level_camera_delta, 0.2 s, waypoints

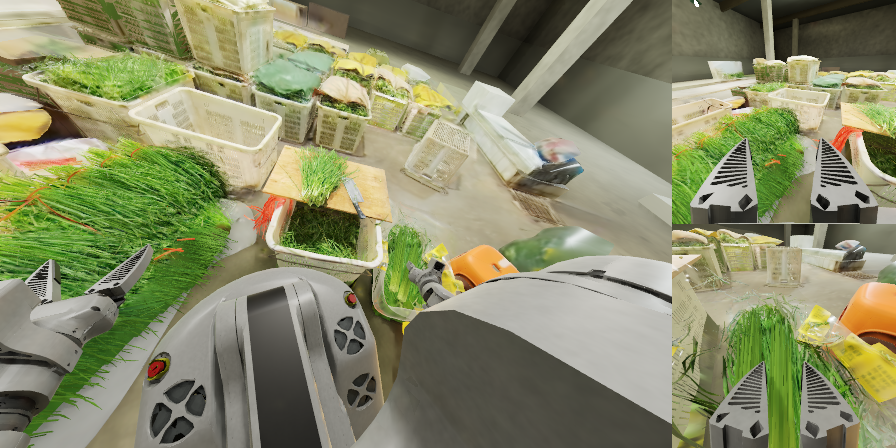R 550 718 390, 35 65 68, 89 -1 -45, 63. L -362 414 172, -37 36 86, 92 2 39, 119. Base. Head -25 54. Camera 959, 17 77 62, 98 -22 0

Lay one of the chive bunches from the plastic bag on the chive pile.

R502510510500500500501 L500500500500500500499 B500500500
